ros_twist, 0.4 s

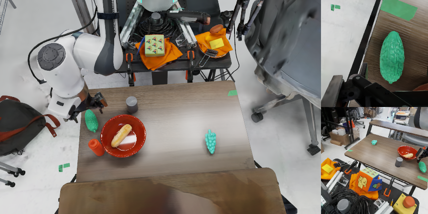R 578 -246 59, 0 0 -100, -39 92 0, 88. Camera 949 9 862, -45 0 -89, 1 100 0

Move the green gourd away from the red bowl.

twist: {linear: {x: 0.001, y: 0.001, z: -0.059}, angular: {x: 0.01, y: 0.00, z: 0.00}}
gripper: {position: 0.075}
